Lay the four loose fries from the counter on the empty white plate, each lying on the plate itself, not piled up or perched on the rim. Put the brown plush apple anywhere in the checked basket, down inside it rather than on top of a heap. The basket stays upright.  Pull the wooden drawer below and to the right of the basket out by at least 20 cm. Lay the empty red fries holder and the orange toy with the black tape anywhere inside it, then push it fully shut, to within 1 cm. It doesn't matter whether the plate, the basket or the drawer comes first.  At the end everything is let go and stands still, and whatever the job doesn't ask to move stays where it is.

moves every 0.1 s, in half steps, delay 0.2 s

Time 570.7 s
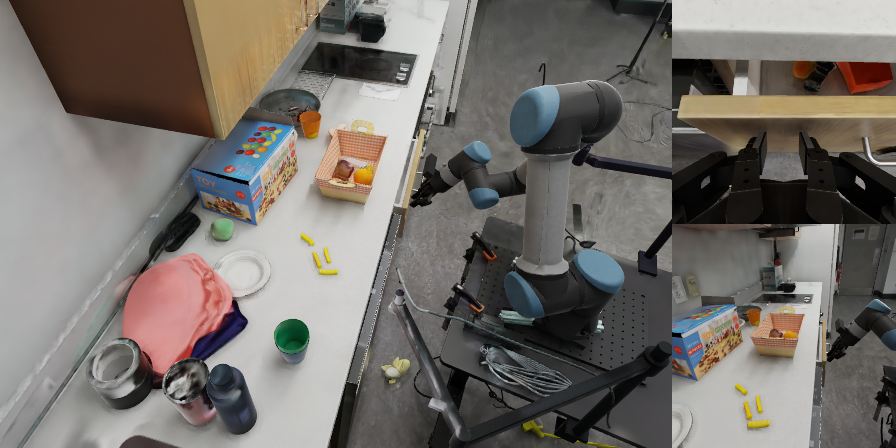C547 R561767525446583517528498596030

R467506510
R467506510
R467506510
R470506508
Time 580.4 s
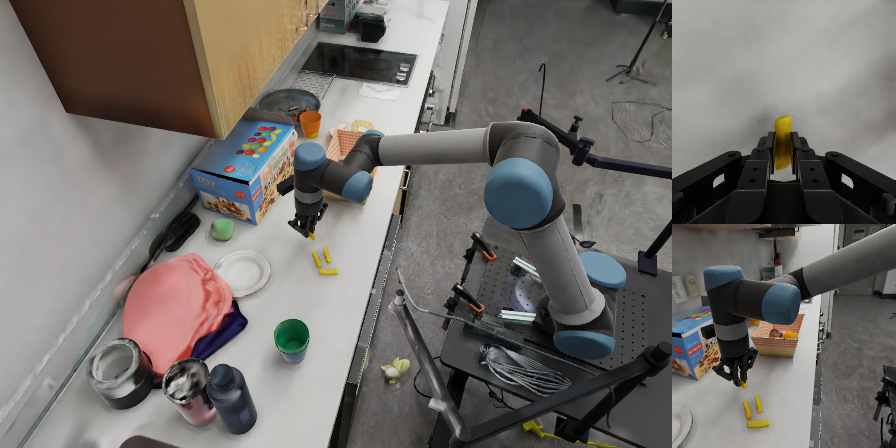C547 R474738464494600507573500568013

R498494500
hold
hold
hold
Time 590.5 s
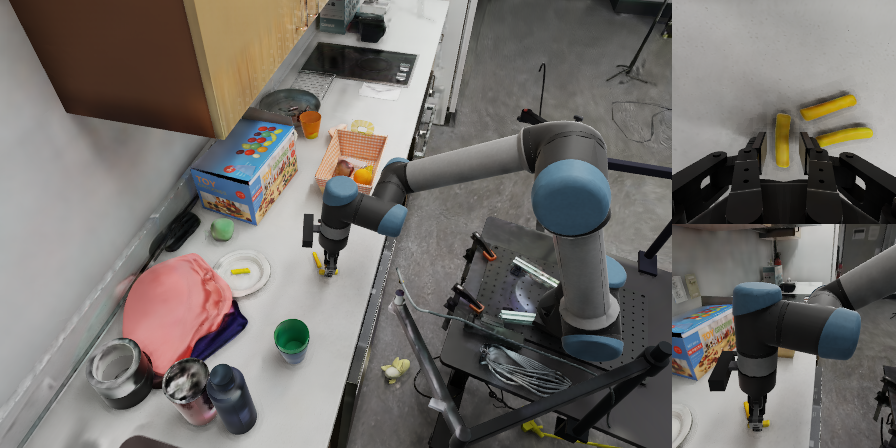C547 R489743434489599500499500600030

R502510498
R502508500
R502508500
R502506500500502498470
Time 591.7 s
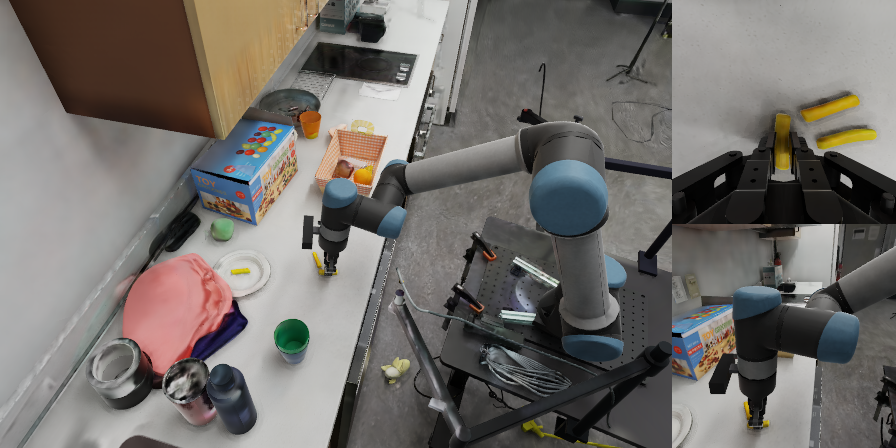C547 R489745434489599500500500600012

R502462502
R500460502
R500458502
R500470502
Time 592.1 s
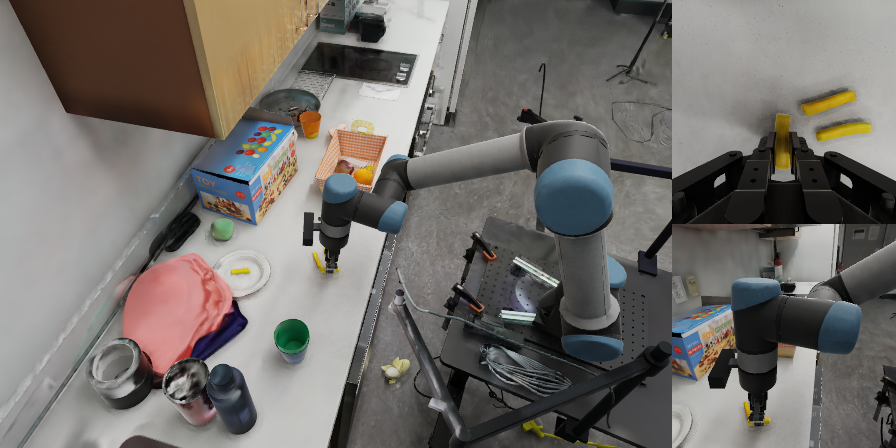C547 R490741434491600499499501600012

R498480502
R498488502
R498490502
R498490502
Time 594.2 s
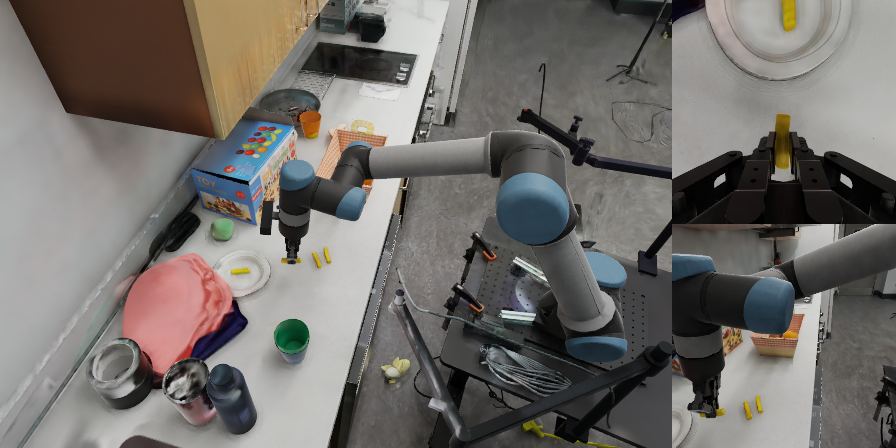C547 R462732434489599500498500600012

R394518467
R408520464500496498490
R426520465
R442522468502496498490
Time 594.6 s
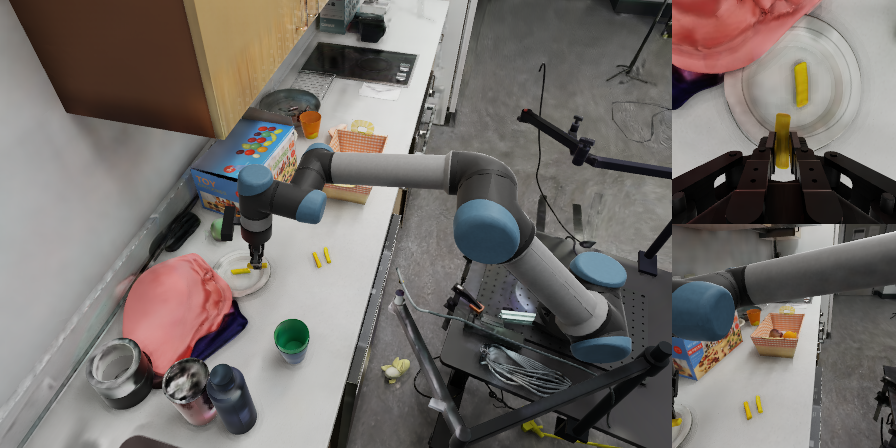C547 R441732429489599499495500600012

R458520475
R477518481
R491514491
R500514494
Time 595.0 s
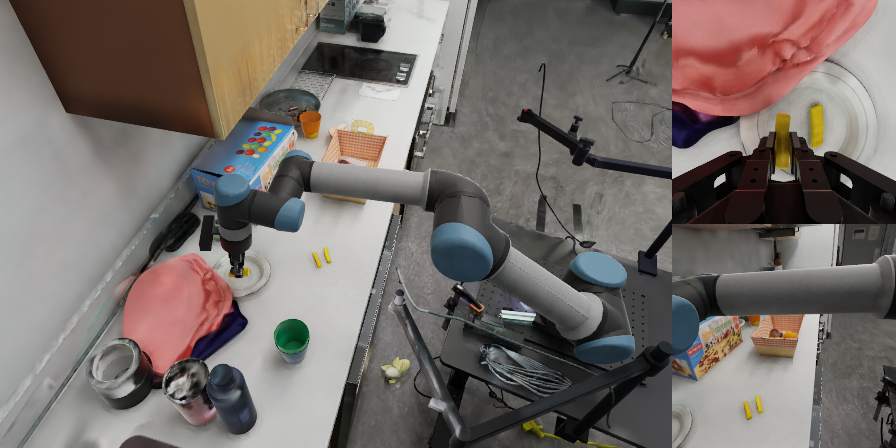C547 R431734424489599500493500600012

R500512496
R500512496
R500512498
R502512498
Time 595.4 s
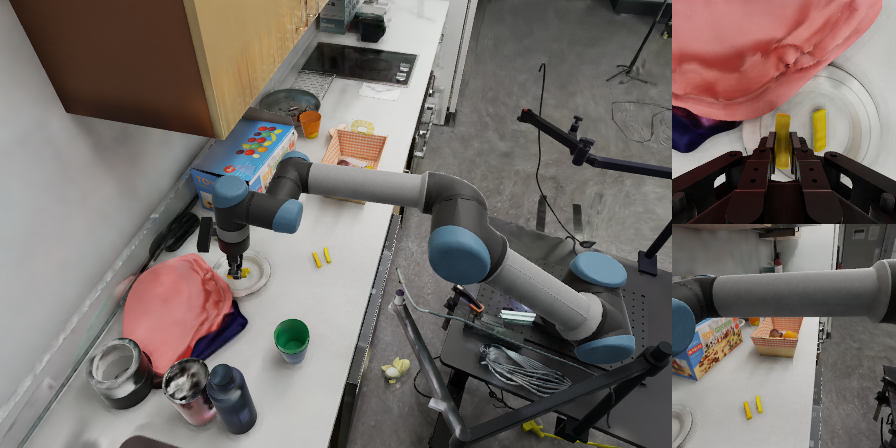C547 R430734424489599500493500600012

R502508498
R500506498
hold
hold
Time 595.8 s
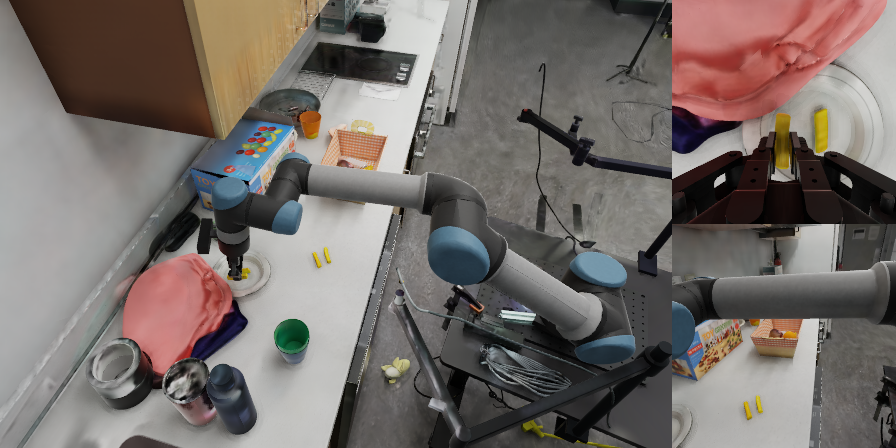C547 R430735424490599500493500600012

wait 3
R500510500
R500522500
R500520500
R500518500
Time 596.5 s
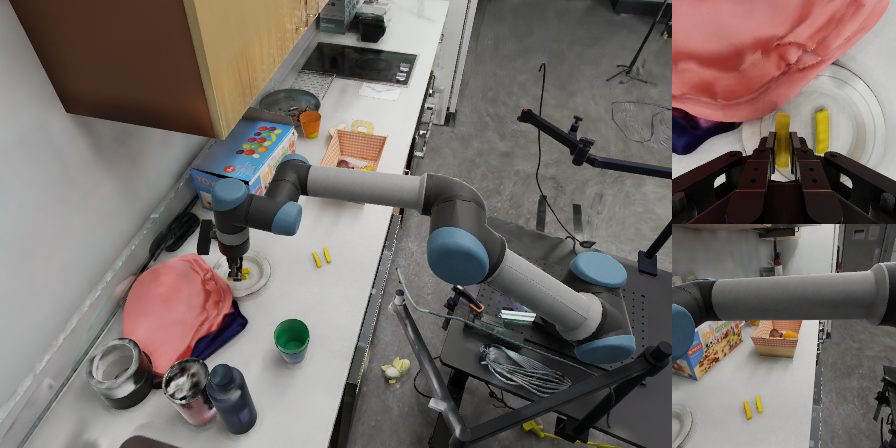C547 R430736423490599500493500600012

R500520500
R500518500
R500514500
R500510500
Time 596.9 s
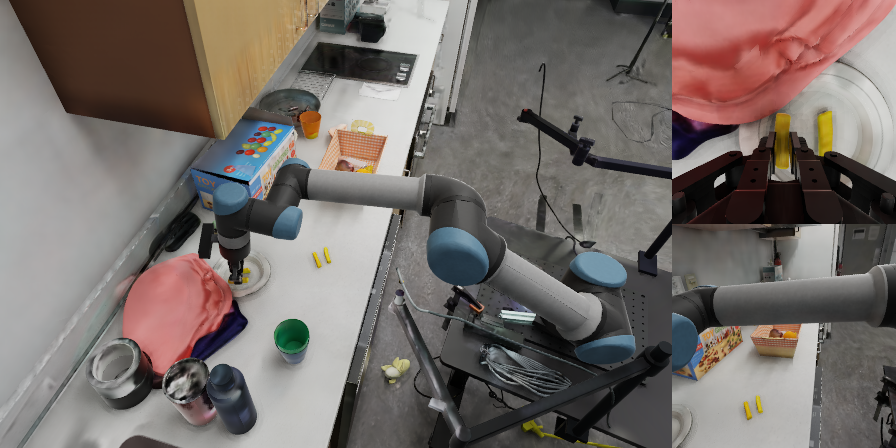C547 R430739423490599500493499600012

R500510500
R500508500
R500504500500500500514
R500504500500500500507
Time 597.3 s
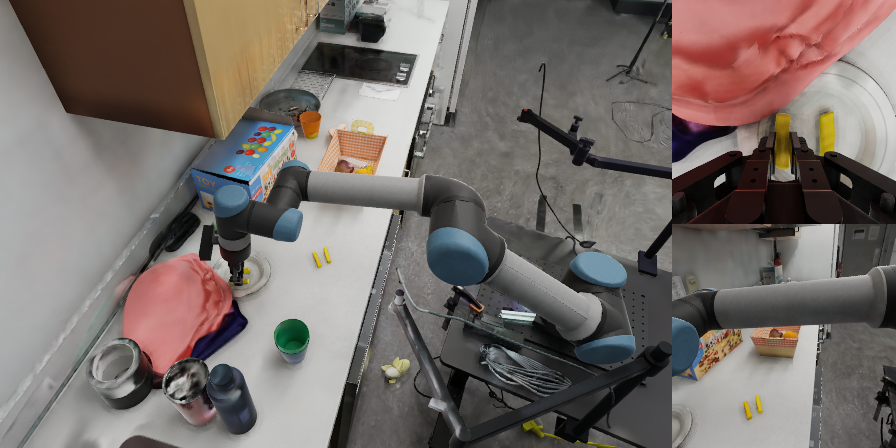C547 R430741423490599500493499600012

R500504500500500500507
R500502500
R500490500
R500478500
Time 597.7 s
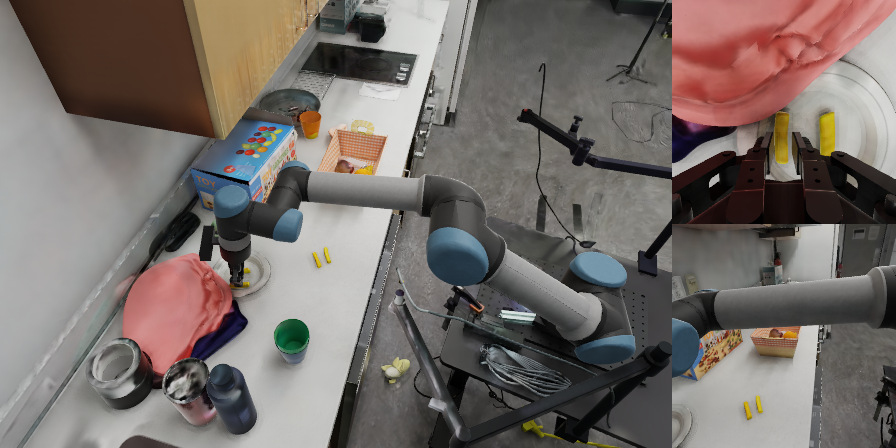C547 R430741423490599500493499600019

R500468500500500500511
R500462500500500500511
R500460500500500502510
R498458500
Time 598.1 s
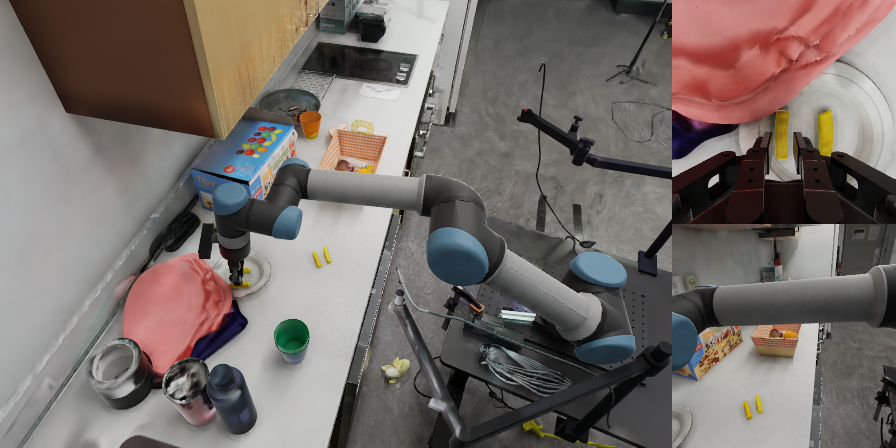C547 R430739423490600500493500600020

R498468500
R498478500
R500490500
R500490500
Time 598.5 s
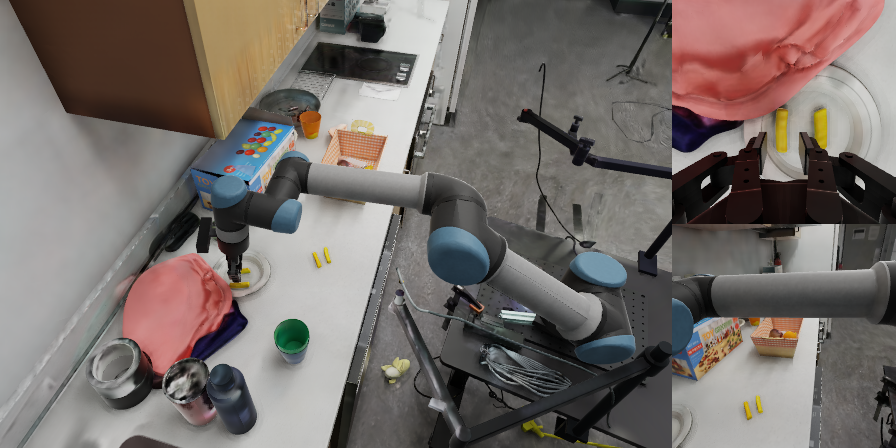C547 R430734423490599500493499600030

R500490500
R500490500
R500492500
R500494500
R500496500
hold
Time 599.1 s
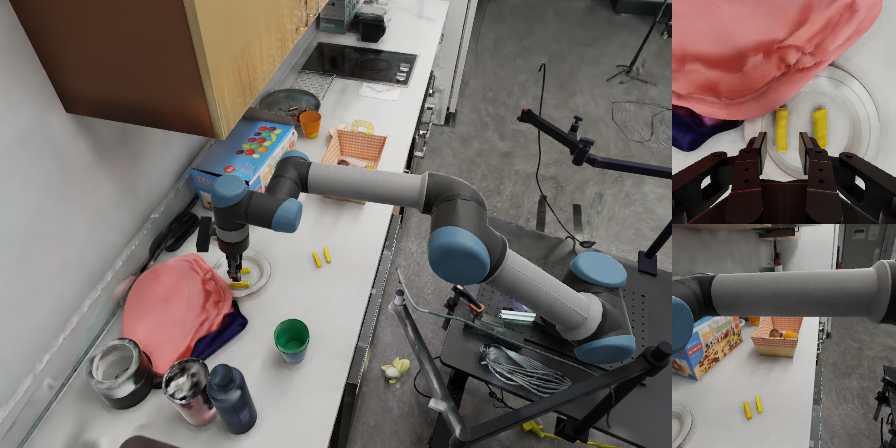C547 R430733423490599500493499600030

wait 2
R504498504
R513498513500496500500
R528496528500494500500
R545494543500490500500
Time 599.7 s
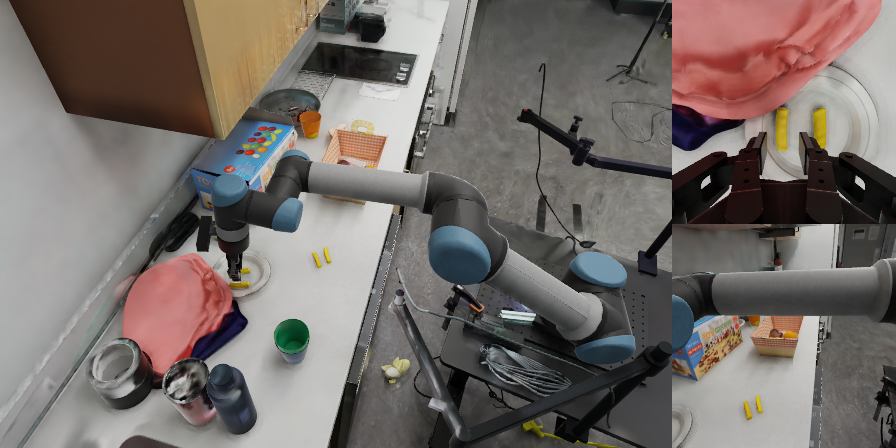C547 R430733424490599500493499600030

R561494554500490498500
R578494559500486500500
R594496560500486500500
R608500555500484500500
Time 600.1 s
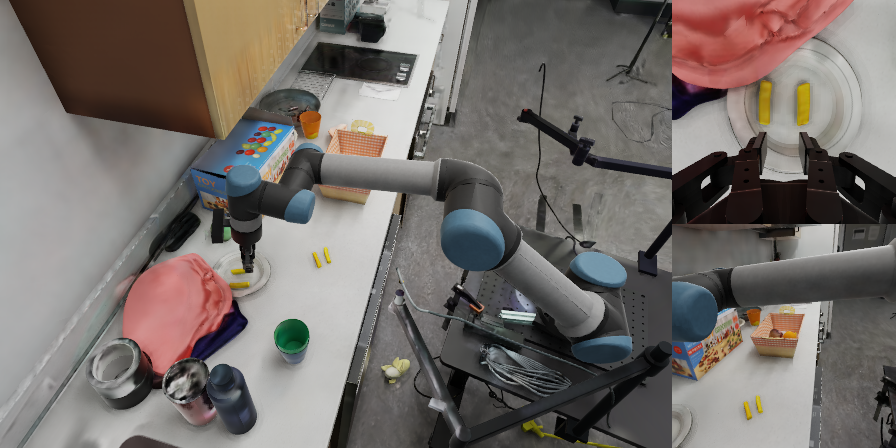C547 R439732431490600499487500599030

R615502551500484500500
R619508543500484500500
R618510535500486502500
R610512525500488500500
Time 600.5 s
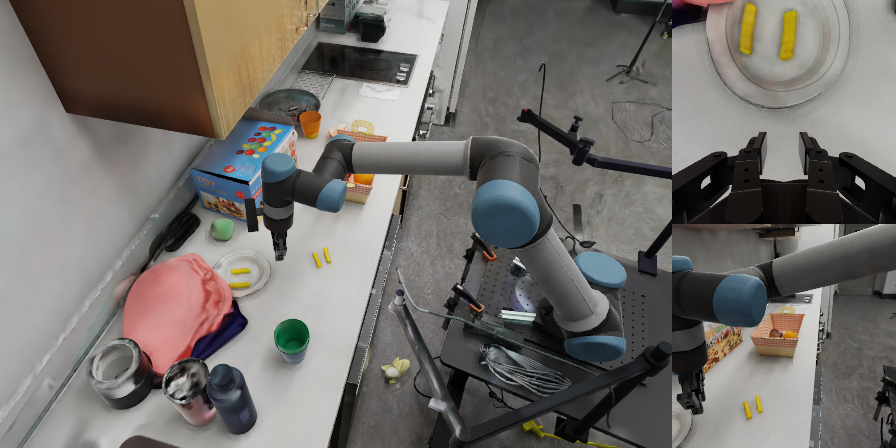C547 R459732440491600498477500597030

R597512518500488500500
R575510513500490500500
R549508507500494502500
R520504505
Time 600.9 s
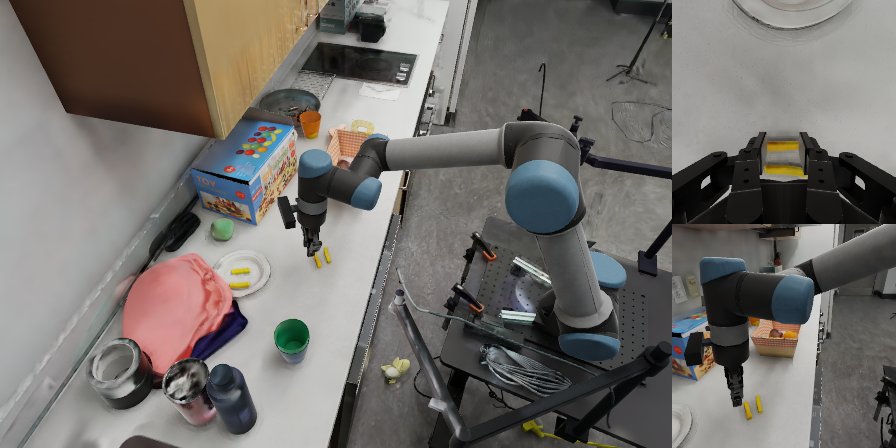C547 R476734444491600497470500595030

R504502502
hold
hold
hold
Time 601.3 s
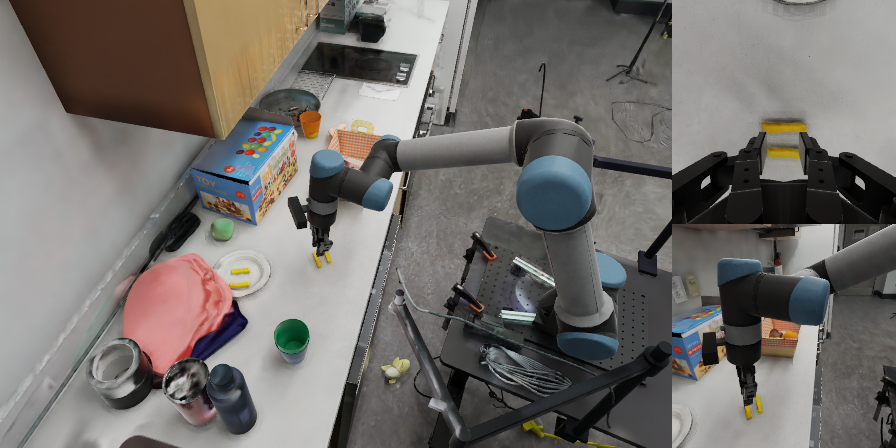C547 R482735445490599497468500595030

R498512502500500500538
R496524500500500500538
R496532500500500500537
R498536498500500498523
R498536498500500498511
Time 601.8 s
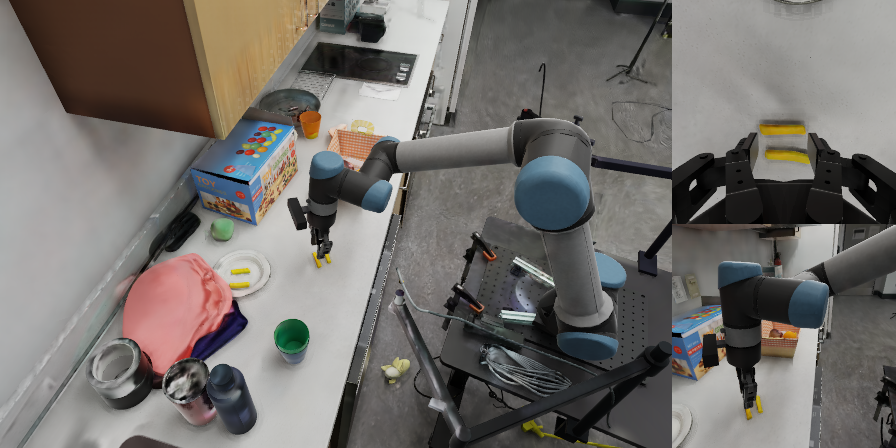C547 R482736445490599497468499595051

R498538498
R500526498
R502524496
R500526496
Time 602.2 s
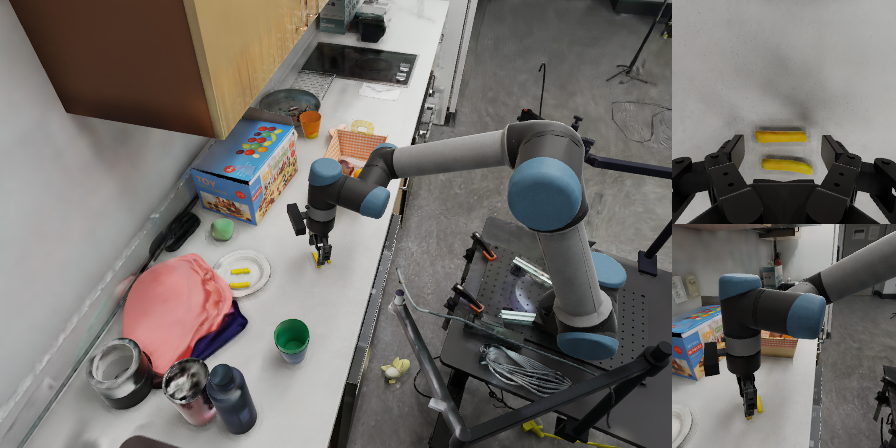C547 R481741445490599497468499595068

R500524496
R500518496
R502514496
R502512496
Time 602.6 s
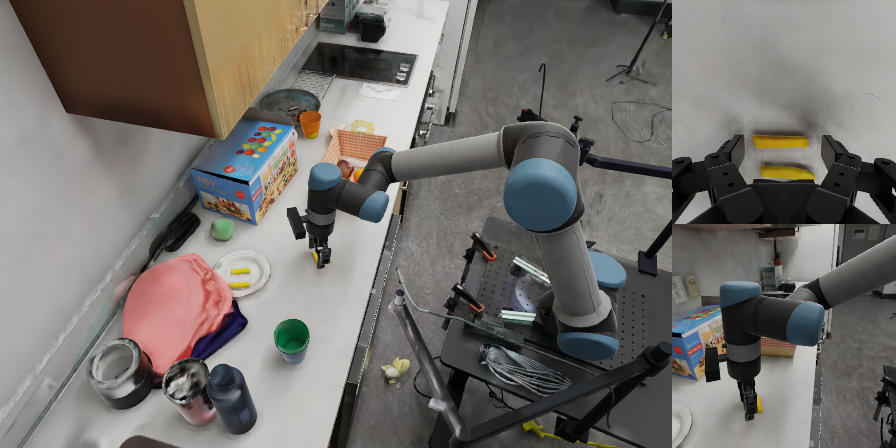C547 R481744445490599497468499595068

R502510498
R502508498
R502508498
R502508498500500498460
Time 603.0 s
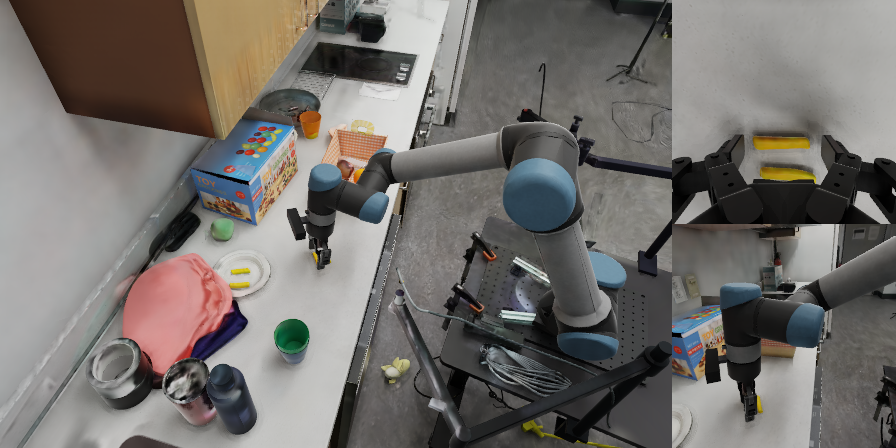C547 R481745445490599497468499595068

R502508498498500498460
R502506498500500500460
R500502498500500500460
R500502498500500500460
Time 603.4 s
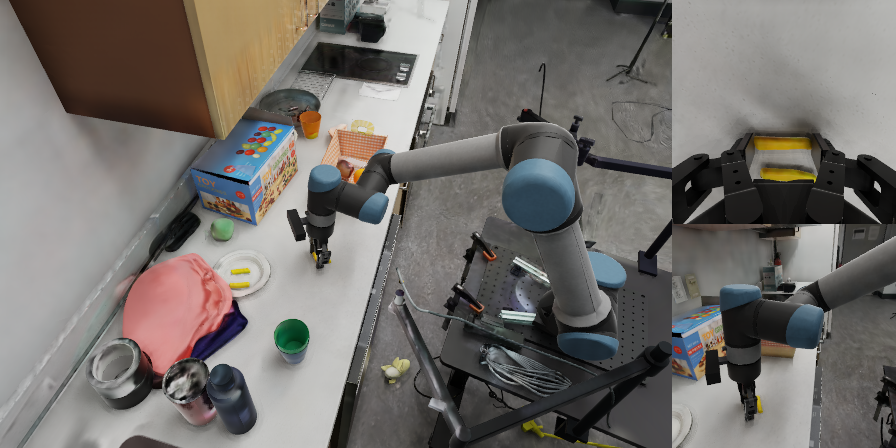C547 R481746445490599497468500595050

R502502498498500498460
R502490500
R504480500
R504468502
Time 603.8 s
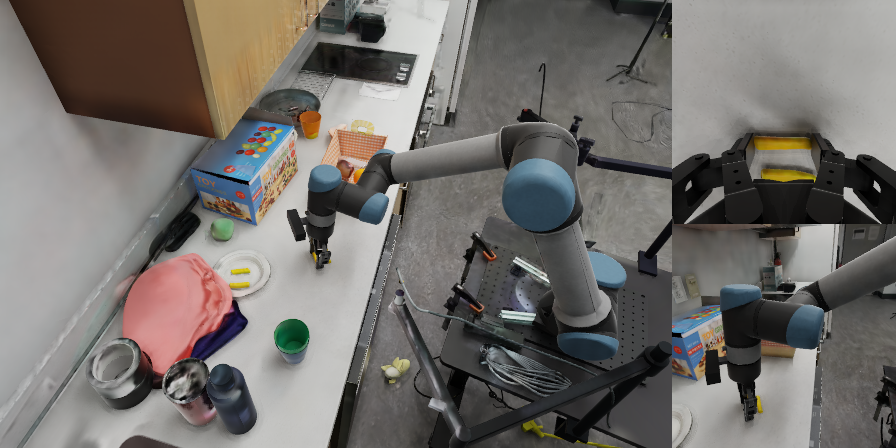C547 R481746445490599497468500595049

R502464502
R502460504
R500460504
R500470502
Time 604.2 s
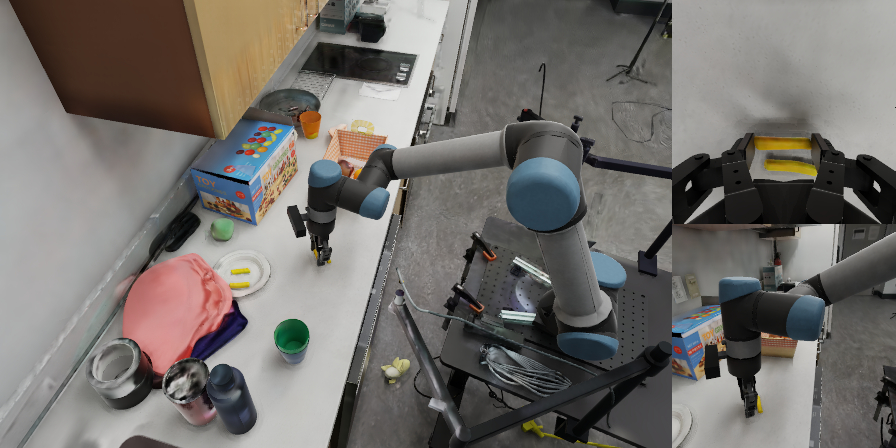C547 R482742445491600496468501595049

R498482502
R498490502
R498492502
R498492502
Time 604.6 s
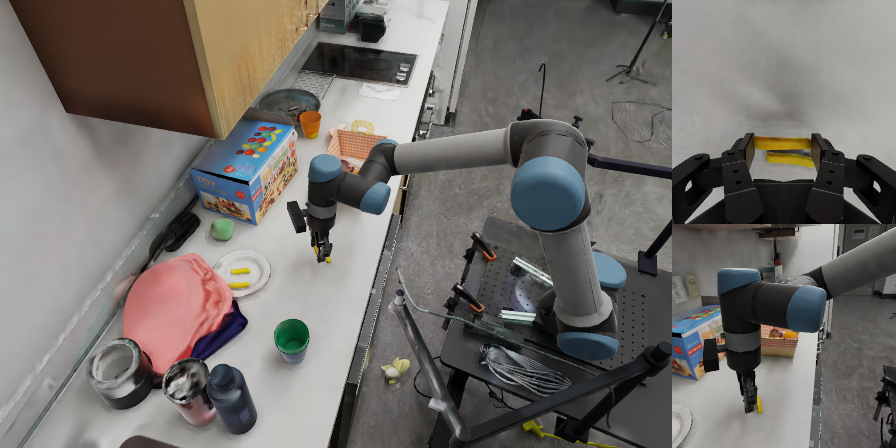C547 R482738445491600496468501595049

R500494502
R500496502
hold
hold
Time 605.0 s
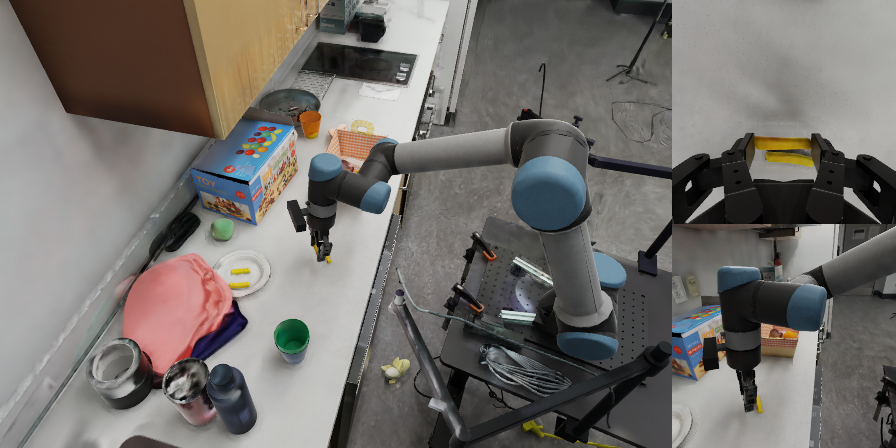C547 R482738445491600496468501595049

hold
R496498498502498502490
R486498497502490504490
R470498496502480506490
R453498493502468508490
R439498490505460510490
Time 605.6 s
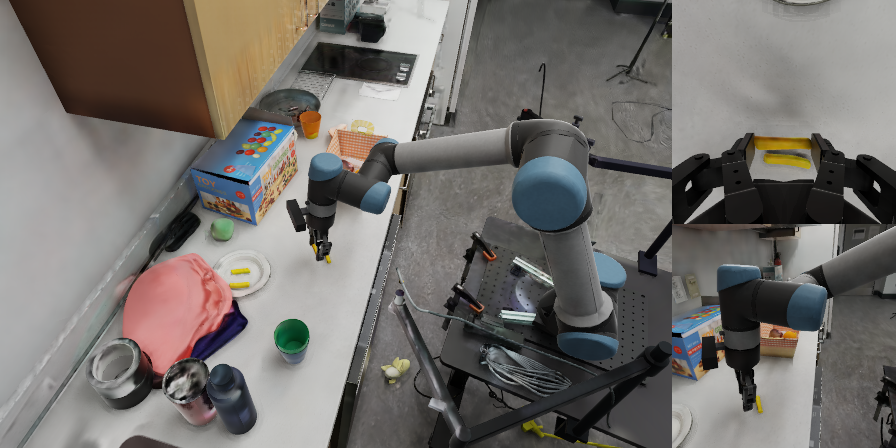C547 R480737445489599497465499594049

R429498486509452511490
R419500483511444513490
R412500477511440515490
R408502474511436515490
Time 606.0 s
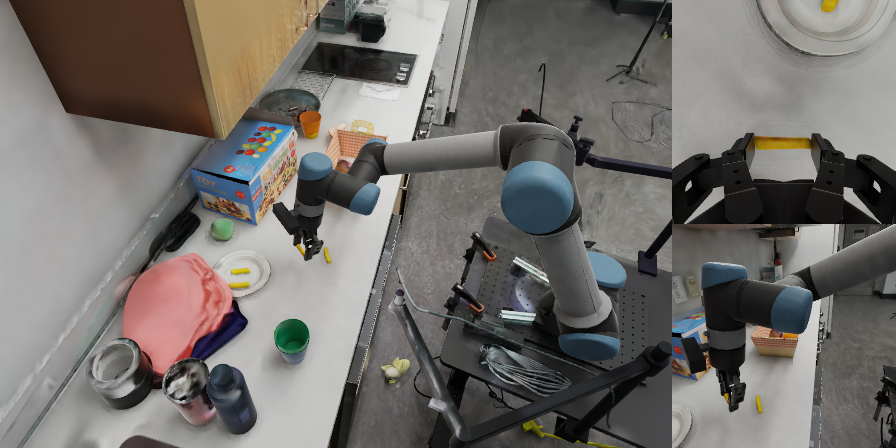C547 R470735444483599497442493581049

R408502472513434515490
R408502470515434517490
R412502467517436517490
R416504465517438517490
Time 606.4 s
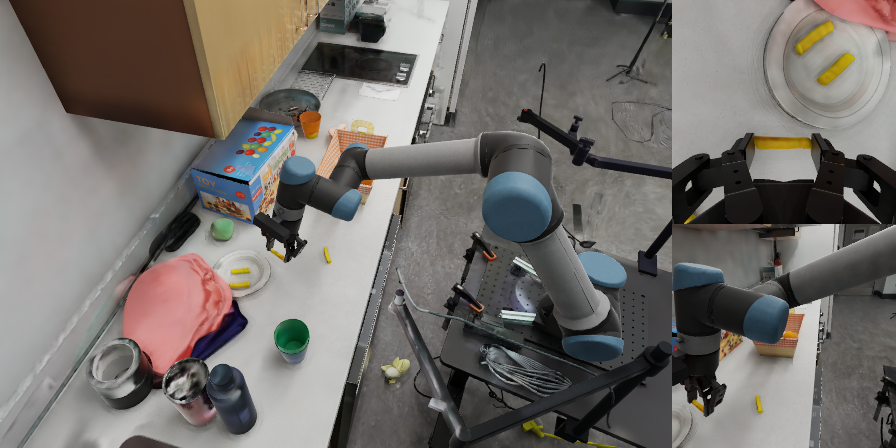C547 R454734440474597496417480552049

R424504467517442515490
R432506466517446513490
R442506470515454511490
R452508473513462509490
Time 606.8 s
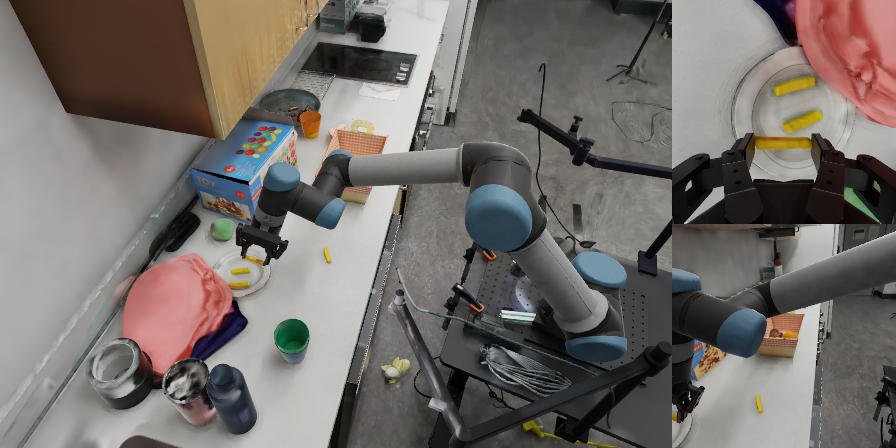C547 R439733435466594495407467514049

R465508478508472507490
R477508483506482506490
R489510491502492502490
R496510494
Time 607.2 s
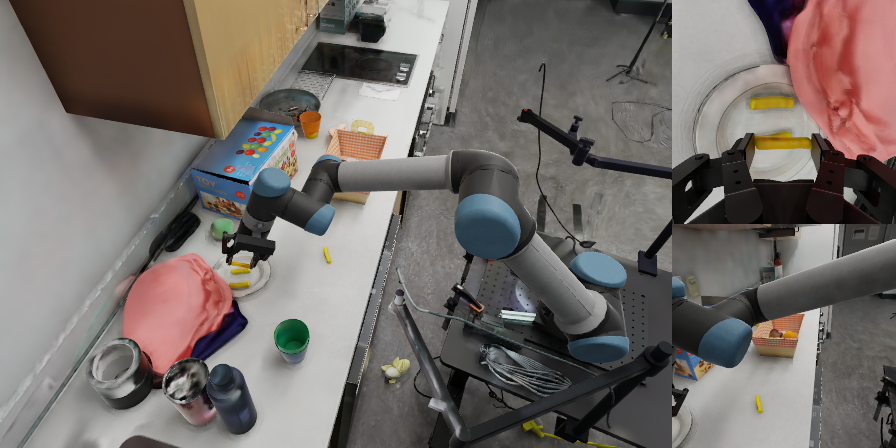C547 R431732431461592494409461491049

R500510496
R500510496
R500512496
R500510496
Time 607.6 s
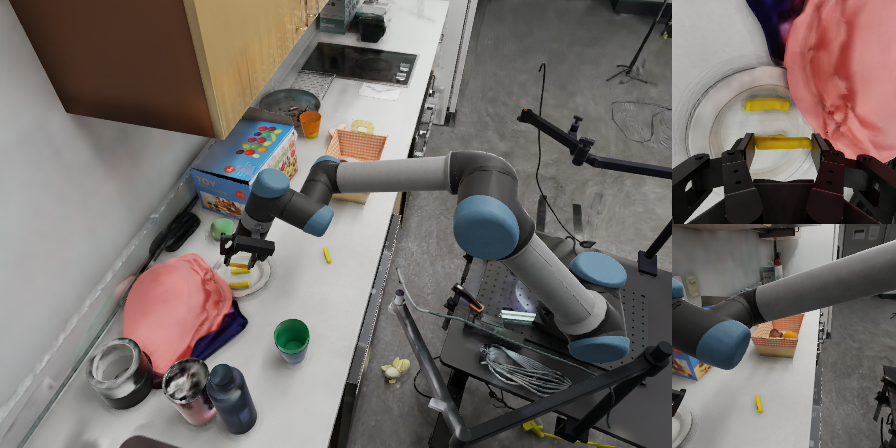C547 R430732430460592494409460489049

R500508498
hold
hold
hold
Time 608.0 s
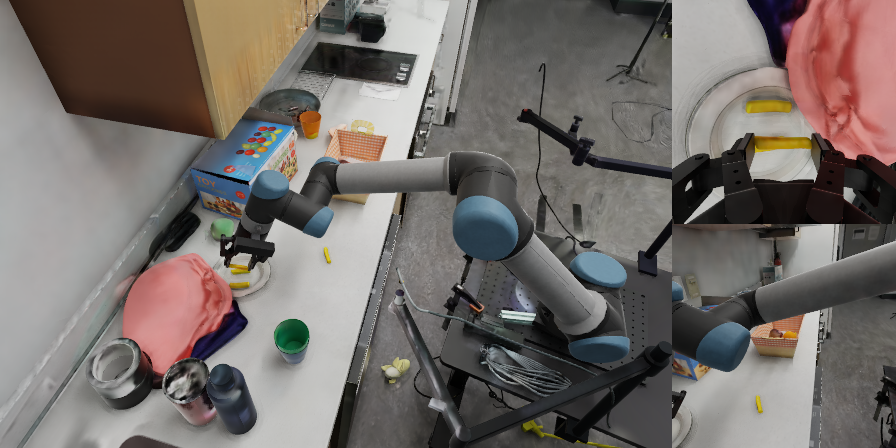C547 R430733430461592494409460489049

hold
R502510500
R502518500
R504526500
R504526500
R504528500
R502528500
R502520500
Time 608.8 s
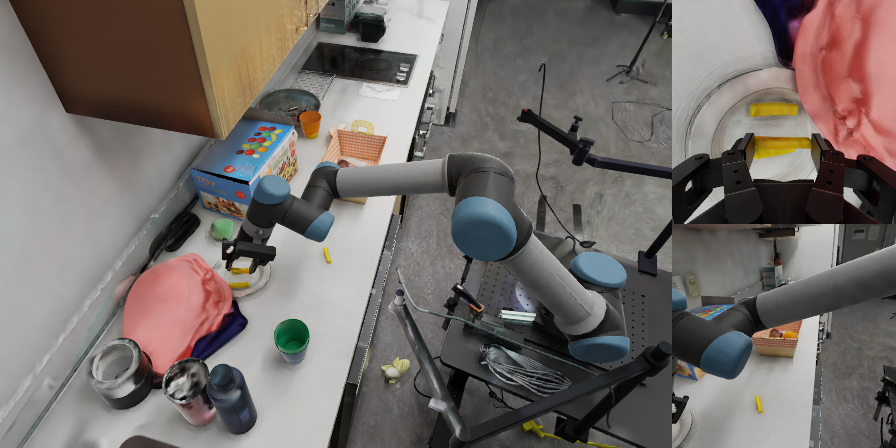C547 R430737430461592494409460489049

R502514500
R502510500
R502510500
R502508500
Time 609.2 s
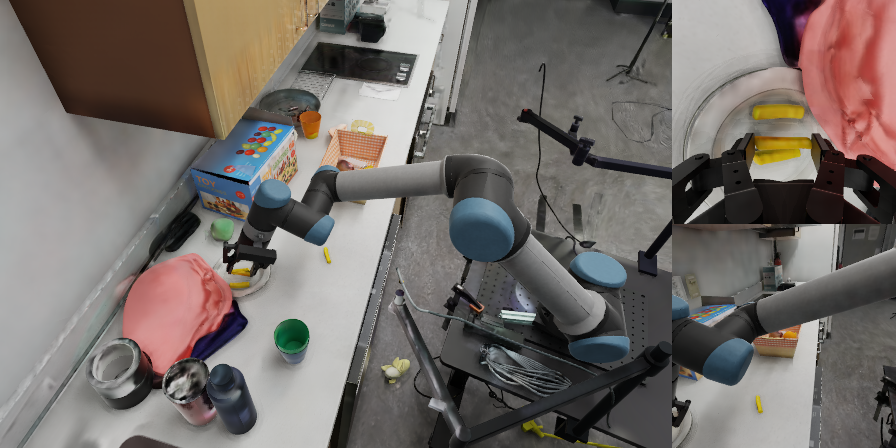C547 R430740430461592494409460489049

R502506500500500500514
R502504500500500500507
R502504500500500500507
hold
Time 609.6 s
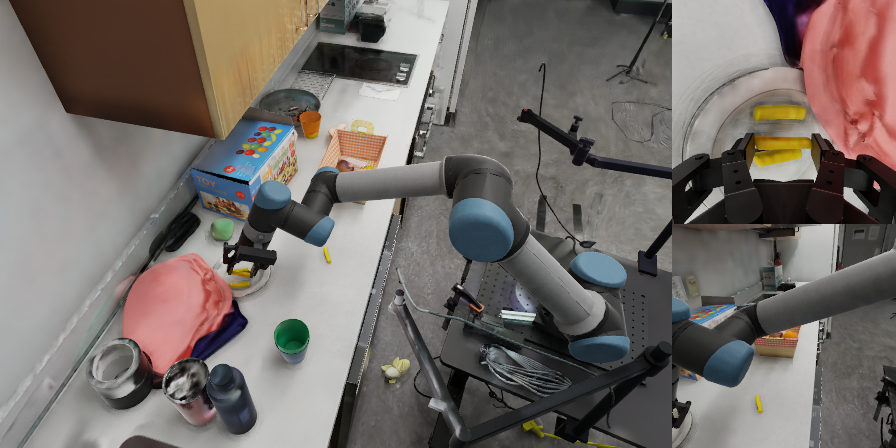C547 R430741430460592494409460489053

hold
hold
hold
hold
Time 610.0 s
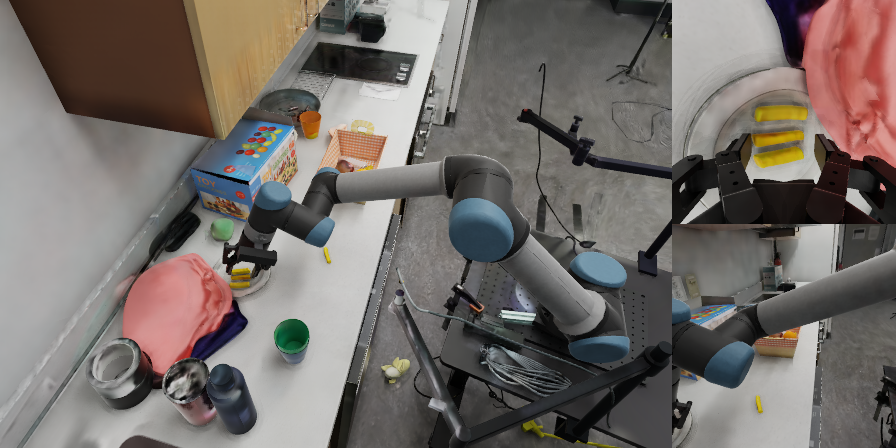C547 R430742430461592494409460489056

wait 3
R500486500
R500476500
R500464500500500500473
R500460500500500500473
R498456500500500500476
R498456500500500502491
R498466502
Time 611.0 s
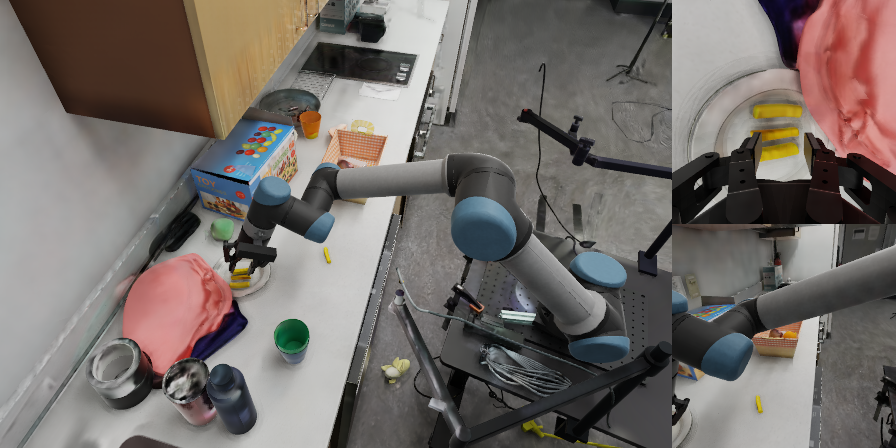C547 R431737430461592493409461489034

R498478500
R498488502
R498490502
R500490502
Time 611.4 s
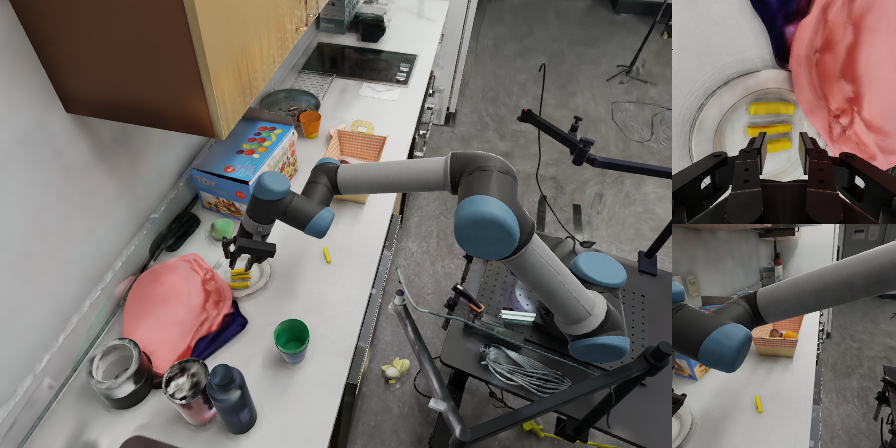C547 R431734430461592493409460489030

R500490500
R500492500
hold
hold
